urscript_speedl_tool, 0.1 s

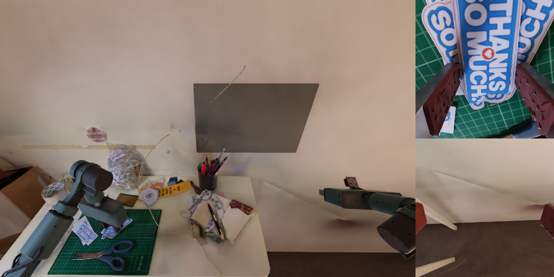R 422 527 415, 3 70 72, 100 1 -5, 86. L -338 657 374, 0 100 0, 94 0 -33, 40. Base. Camera 678, 0 59 81, 100 0 0

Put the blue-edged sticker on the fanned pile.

speedl(in_tool([0.000, 0.000, 0.000, 0.00, 0.00, 0.00]), a=5) # right
rq_move(0) # right
speedl(in_tool([0.000, 0.000, 0.000, 0.00, 0.00, 0.00]), a=5) # left
rq_move(118) # left
set_base([0.000, 0.000, 0.00])
